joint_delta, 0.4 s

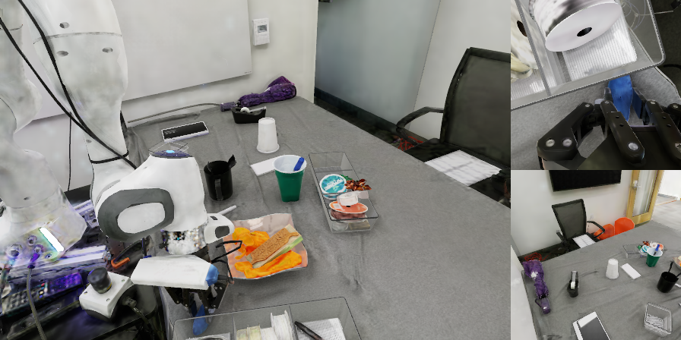R joints -26 27 -28 -145 -57 178 -46, 264 -356 16, -10 -28 -96, -78 62 -10, 28. Camera 242 -737 606, 33 76 -56, 90 -44 -6

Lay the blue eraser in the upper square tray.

R507435511464507460492473
